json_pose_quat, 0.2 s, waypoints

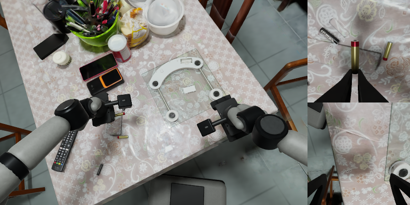R 413 -74 94, 5 8 -100, 87 48 9, 89. L 403 320 97, 4 -15 -99, -95 -31 1, 8. Camera 240 70 809, 29 14 -95, 11 -99 -11
{"right": {"position": [0.413, -0.074, 0.094], "rotation": [0.002, 0.509, 0.860, 0.050], "gripper": 0.089}, "left": {"position": [0.403, 0.320, 0.097], "rotation": [0.047, 0.809, -0.583, 0.060], "gripper": 0.008}}

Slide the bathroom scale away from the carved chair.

{"right": {"position": [0.433, -0.006, 0.076], "rotation": [-0.005, 0.397, 0.917, 0.050]}, "left": {"position": [0.402, 0.320, 0.097], "gripper": 0.002}}
